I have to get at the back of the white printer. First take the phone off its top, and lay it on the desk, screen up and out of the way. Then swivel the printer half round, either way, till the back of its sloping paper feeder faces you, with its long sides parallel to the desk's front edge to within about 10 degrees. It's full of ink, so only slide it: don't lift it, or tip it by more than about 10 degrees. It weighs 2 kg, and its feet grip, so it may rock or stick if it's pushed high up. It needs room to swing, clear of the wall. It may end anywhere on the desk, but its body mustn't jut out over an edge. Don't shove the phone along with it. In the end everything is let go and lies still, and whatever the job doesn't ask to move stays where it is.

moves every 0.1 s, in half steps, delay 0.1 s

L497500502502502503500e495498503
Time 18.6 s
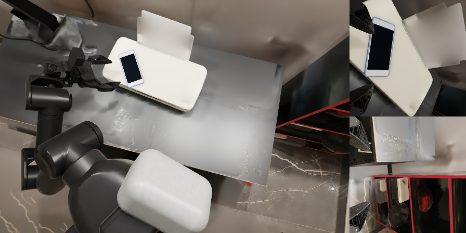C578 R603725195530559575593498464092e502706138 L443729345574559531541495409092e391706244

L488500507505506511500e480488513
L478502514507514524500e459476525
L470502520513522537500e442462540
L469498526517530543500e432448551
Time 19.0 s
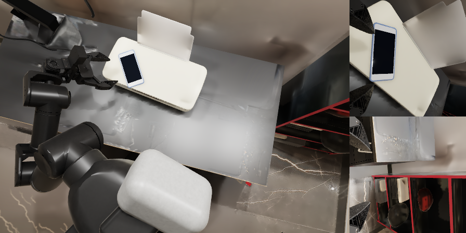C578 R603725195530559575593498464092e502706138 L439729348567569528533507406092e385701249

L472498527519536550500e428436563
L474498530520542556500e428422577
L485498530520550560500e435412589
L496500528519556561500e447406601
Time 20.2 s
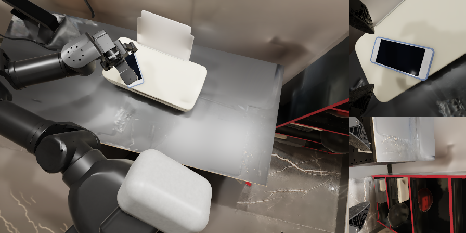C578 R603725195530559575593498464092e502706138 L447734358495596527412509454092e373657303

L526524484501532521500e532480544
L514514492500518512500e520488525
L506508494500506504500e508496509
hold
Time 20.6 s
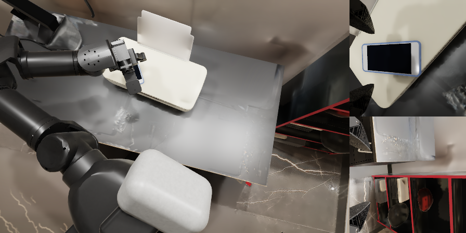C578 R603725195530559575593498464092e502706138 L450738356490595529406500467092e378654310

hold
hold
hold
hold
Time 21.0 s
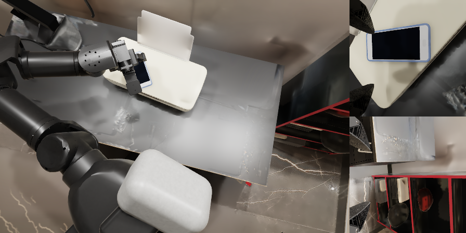C578 R603725195530559575593498464092e502706138 L450738356490595529406500467092e378654310

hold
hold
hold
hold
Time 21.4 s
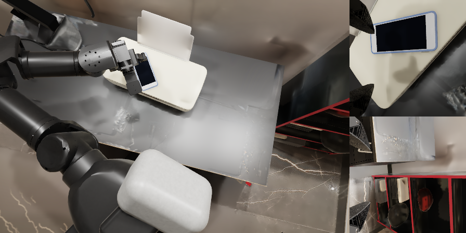C578 R603725195530559575593498464092e502706138 L451738356490595529406500467092e379654311

L510504496
L520508495
L527510491
L526512489498500501500
L526514489
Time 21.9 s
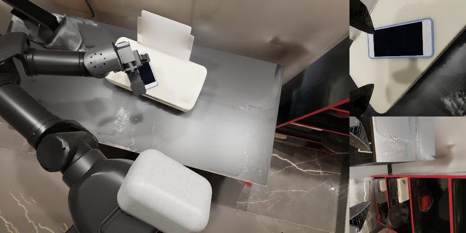C578 R603725195530559575593498464092e502706138 L455739355490595529406500467092e382653315

L521510492498498501500
L518510491
L523512491
L524514490
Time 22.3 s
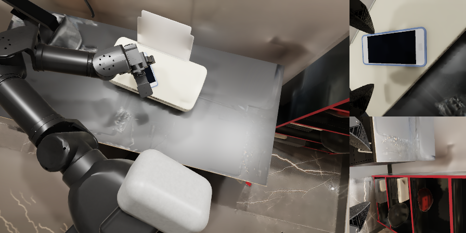C578 R603725195530559575593498464092e502706138 L460741354489595529406500465092e388651320

L524514490500500500500
L524514490
L520512490498498501500
L509516495
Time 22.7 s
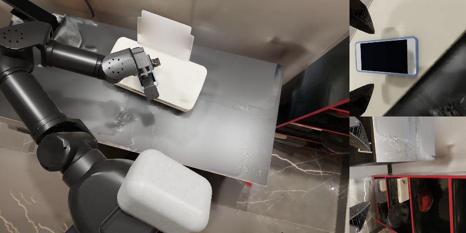C578 R603725195530559575593498464092e502706138 L465743352489595528407500464092e393650324

L502520499
L496524498
L496522498
L496518500
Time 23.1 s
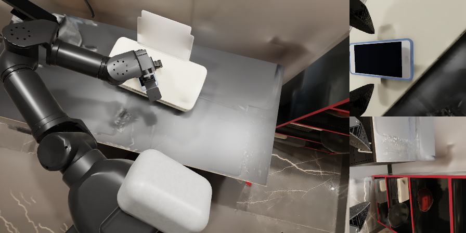C578 R603725195530559575593498464092e502706138 L466747352489595529407500464092e396650325

L497510499500500500467
L497504499500500500467
L497502499500500500472
L497502499500500500485
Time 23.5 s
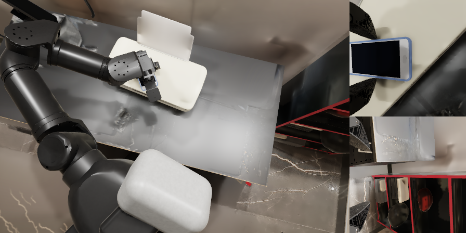C578 R603725195530559575593498464092e502706138 L466747352489595529407500465075e396650326

L497502499498500501485
L497502499498500501485
L497490499
L497478499
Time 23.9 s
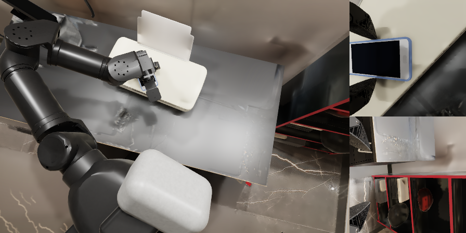C578 R603725195530559575593498464092e502706138 L465747352489595528406499465075e396650325

L504468502
L508464505
L508466505
L507478503
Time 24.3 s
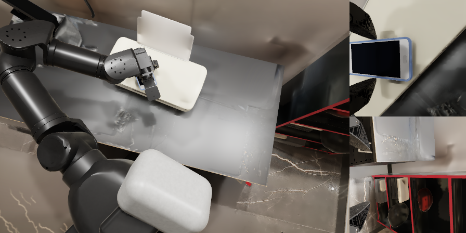C578 R603725195530559575593498464092e502706138 L464742351488595527407499464075e394650324

L505488504
L504494502
L505494504
L505496504
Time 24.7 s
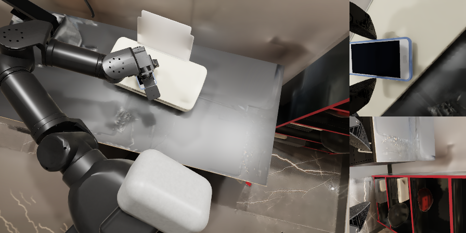C578 R603725195530559575593498464092e502706138 L465741352489595528407499464075e393649324

L505496504
L504496502
hold
hold
hold
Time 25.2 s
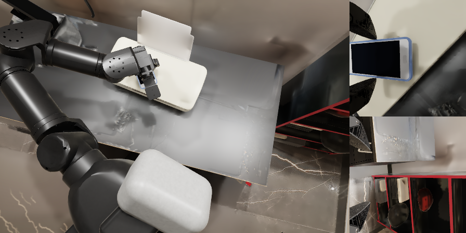C578 R603725195530559575593498464092e502706138 L465740352489595528406500465075e395649325

hold
L512496497500506500490e508498505
L550488486503520501490e533492520
L597480464503538501490e567486537
L639474432501556502490e596484547
L659472400501566502490e620488546
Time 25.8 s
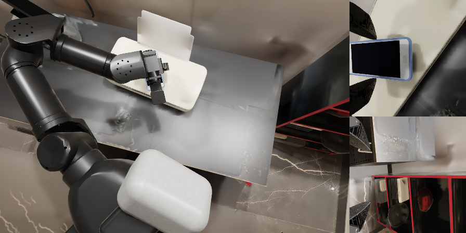C578 R603725195530559575593498464092e502706138 L483736345496595531401499488075e406647330

L661472371497570499490e631492537
L647476349495570499490e631498526
L620478352496562498490e620504513
L587484370496548498490e596508504
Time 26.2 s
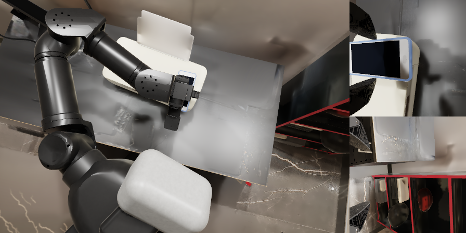C578 R603725195530559575593498464092e502706138 L513731318511595528407500536075e428646335

L548492414497530499490e560508499
L517498462497512499490e523504500
L501502490
hold
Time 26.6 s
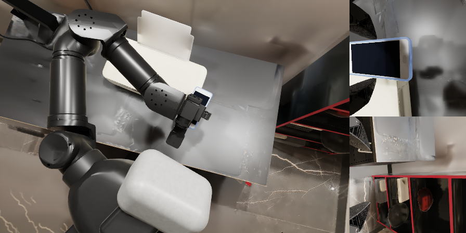C578 R603725195530559575593498464092e502706138 L519730307515596525412501548075e439647336

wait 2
L508512498500504500490e512506500
L537540491501512502490e539522495
L566576478504520502490e574546487
L587608458503528501490e596570477
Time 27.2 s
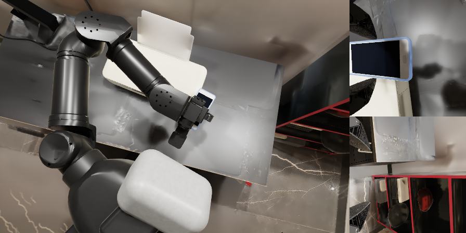C578 R603725195530559575593498464092e502706138 L526737305517595525416501554075e446652334

L590630433501534502490e603586461
L583636414499534503490e600594446
L569626402499532503490e589590439
L550600413499526503490e567574440
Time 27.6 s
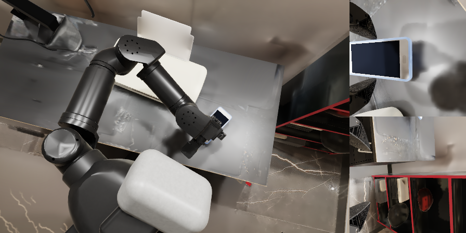C578 R603725195530559575593498464092e502706138 L544763290523595521432500573075e463667326

L526564439498516501490e539548460
L510526475e515520482
L502506496
hold
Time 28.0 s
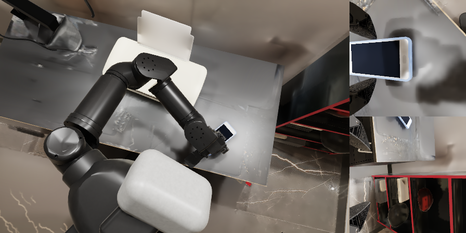C578 R603725195530559575593498464092e502706138 L547771282524595519437500578075e470674320

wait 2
L501510497
L501520497
L497524499
L498522501
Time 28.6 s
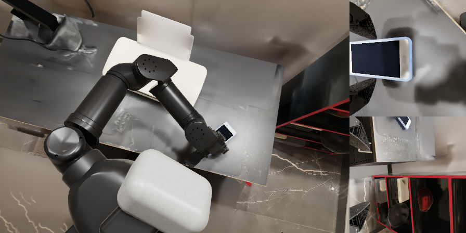C578 R603725195530559575593498464092e502706138 L547773282524595519438500578075e470675319

L500518500
L499516498
L500512500
L500506500501500502518
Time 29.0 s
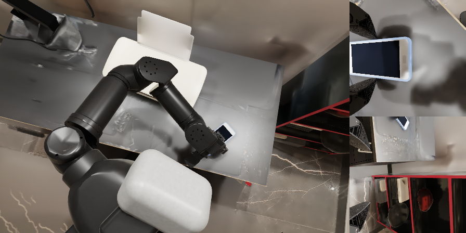C578 R603725195530559575593498464092e502706138 L548776282524595519437500578075e471677319

L498504501500500500518
L497504499498500501515e495508499
L496504500499498503508
hold
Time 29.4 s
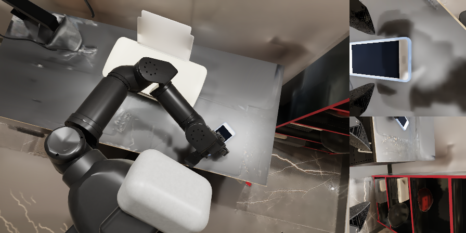C578 R603725195530559575593498464092e502706138 L547777282523595519437500578092e471677318

hold
hold
hold
L499488498
L500476500
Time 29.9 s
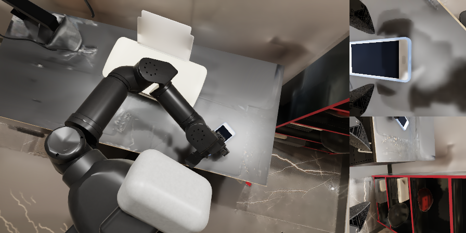C578 R603725195530559575593498464092e502706138 L547776282523595519437500578092e471677318

L503468501
L504468502
L503478501
L501490502
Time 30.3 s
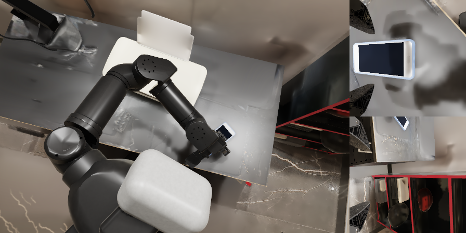C578 R603725195530559575593498464092e502706138 L547771282523595519437500578092e470676320

L500496500
hold
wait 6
L498490515500498500500e491494508
L494462555496492500500e470476528
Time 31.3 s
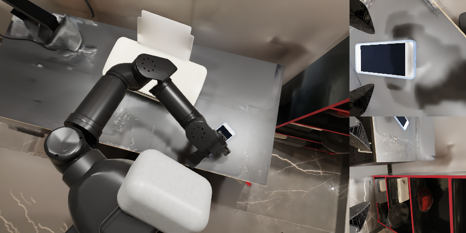C578 R603725195530559575593498464092e502706138 L547770282523596519437500577092e467673322

L488422603494482501500e440454548
L487380639493476497500e416436558
L481348645490476492500e397428558
L473332640492478486500e388426547
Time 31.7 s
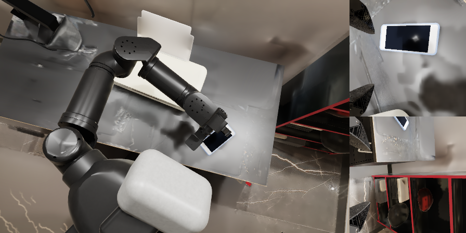C578 R603725195530559575593498464092e502706138 L542749306520597515427505568092e454664330

L467334619495482484500e390434532
L467360588496488486500e410448518
L478410553498492489500e441468508
L491462524501496495500e476488503
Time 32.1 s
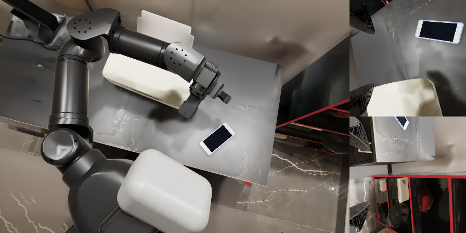C578 R603725195530559575593498464092e502706138 L536721324527595514421514560092e438654335

L498494504
hold
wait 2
L489504513498496501500e491500501
L463510551496488505500e467496499
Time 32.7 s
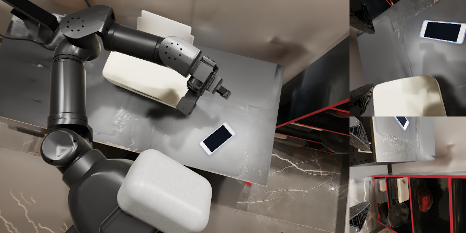C578 R603725195530559575593498464092e502706138 L536721325528595514421514560092e432652335

L423516601494476506500e433490498
L383518642491464505500e401486492
L342518660487454506500e381484481
L310514661484446505500e370484467
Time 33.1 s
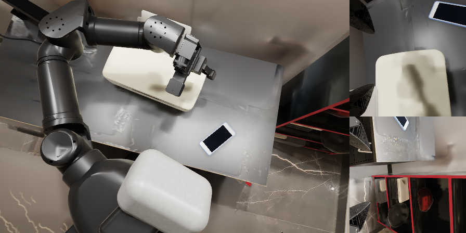C578 R603725195530559575593498464092e502706138 L514724349521597512409515540092e417650333

L285510647483444499500e366486453
L274506624482442494500e366490439
L272504595483444492500e379494429
L291500564485448488500e396496425
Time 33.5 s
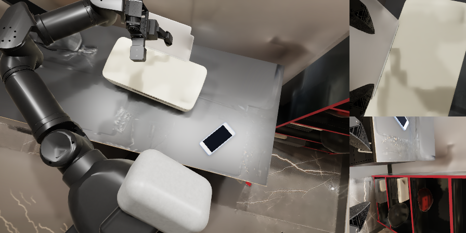C578 R603725195530559575593498464092e502706138 L470725374521598507402521501092e392648322

L319500538487454487500e414500428
L362500519491466489500e438502441
L418500508496480493500e466502464
L469500503498492497500e486500485
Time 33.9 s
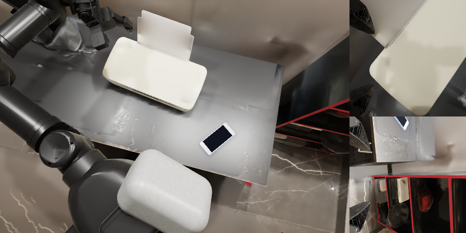C578 R603725195530559575593498464092e502706138 L441725379526596507407527475092e379648312

L496500500
hold
hold
hold
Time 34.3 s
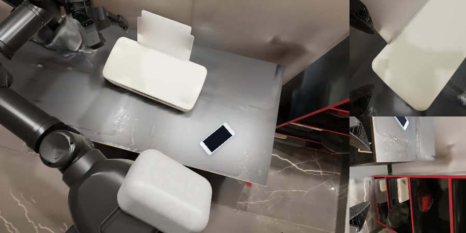C578 R603725195530559575593498464092e502706138 L441725379527596507407527475092e378648311

L499504505499498503500e503500505
L493516519497494507500e515500517
L487530536495490510500e533500534
L481546549491484515500e550502547
L481558556488480519500e565510556
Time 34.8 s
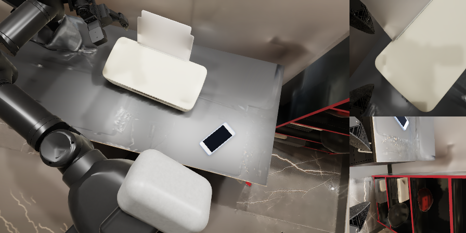C578 R603725195530559575593498464092e502706138 L439730386520598505408520467092e384649317

L483570553486480520500e575520557
L484578543486478520500e581530552
L485582530486478520500e580538543
L489580516487480517500e575544534
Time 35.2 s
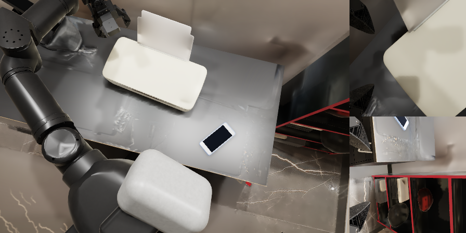C578 R603725195530559575593498464092e502706138 L435745395506600497412504452092e399653326

L491574505488482515500e566542523
L493560500490486511500e551536514
L495536499495492508500e530522507
L496514498e508508502
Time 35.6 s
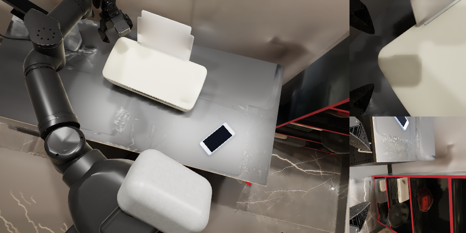C578 R603725195530559575593498464092e502706138 L434757396499600491417494444092e409660330

L497504499
hold
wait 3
L501508490497500502500
L502514480494502501500
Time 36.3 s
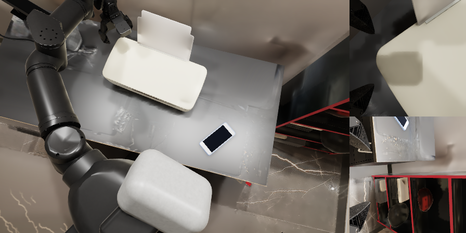C578 R603725195530559575593498464092e502706138 L434757395498599490418492444092e410661330

L504520476492502502500
L500520477492502502500
L502520476492502502500
L497516480495502503500
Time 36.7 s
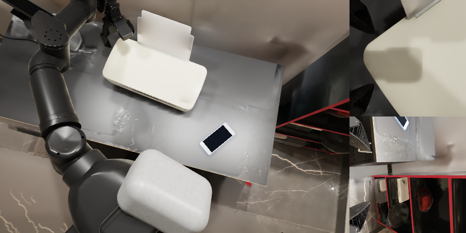C578 R603725195530559575593498464092e502706138 L435761390497599485417489445092e412662330

L499512487
L501508490497502502500
L496508490
L499508491497500502500
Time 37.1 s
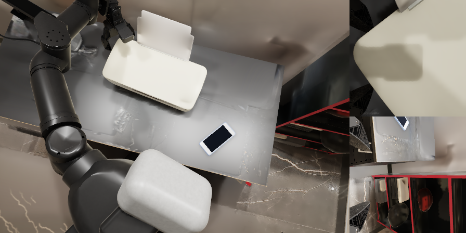C578 R603725195530559575593498464092e502706138 L435763388495598483416487447092e412663330

L499508491
L501508490496500500500
L497506488
L492504491
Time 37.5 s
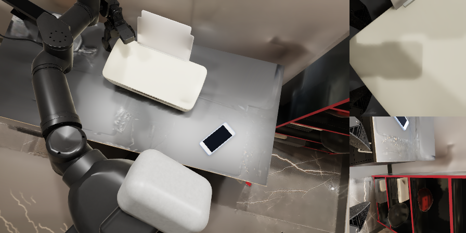C578 R603725195530559575593498464092e502706138 L435764386495598480416485447092e413664330

L489502490497500499500
L489502490
L489502490497498499500
L487500487496500498500
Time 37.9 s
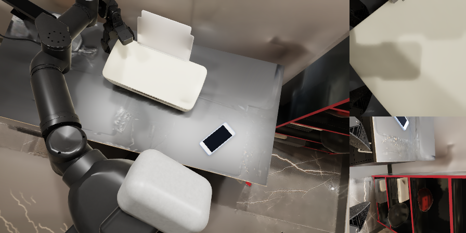C578 R603725195530559575593498464092e502706138 L434764385496598479417485447092e411664330

L485500483
L485500483495500499500
L487502482
L485504483496500500500
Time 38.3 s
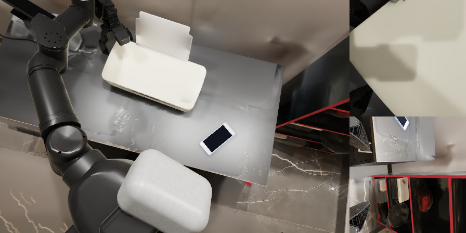C578 R603725195530559575593498464092e502706138 L433764383498597477417486447093e409664329

L484504482495500499500
L483504480
L483502480
L483502480496502500500
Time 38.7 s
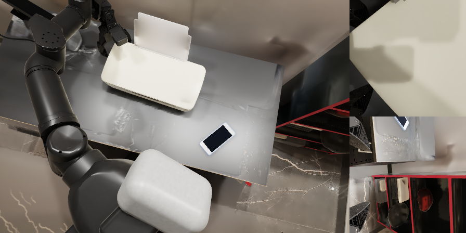C578 R603725195530559575593498464092e502706138 L431764380500597476417487446093e407663329

L485504479
L485504479496502500500
L485504479495502499500
L485504479
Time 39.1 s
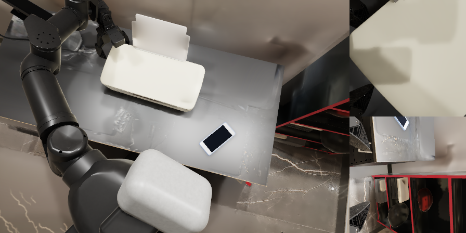C578 R603725195530559575593498464092e502706138 L429764378502596474416487447093e404662328

L485504479496500500500
L484504477
L484504477496502500500
L484504477
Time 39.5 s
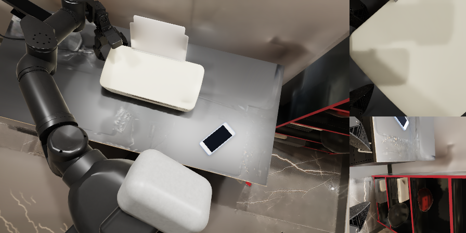C578 R603725195530559575593498464092e502706138 L428764375504596473417488446093e402661327

L484506477496502500500
L485506476
L485504476496502500500
L485504476495502499500
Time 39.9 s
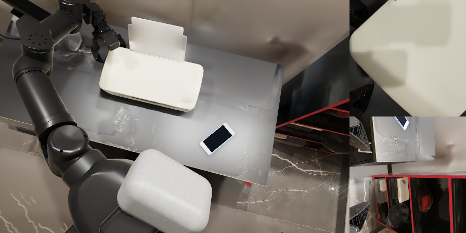C578 R603725195530559575593498464092e502706138 L426764373505596472417488446093e399661326

L485504476
L485506476
L487506475496502500500
L487506475
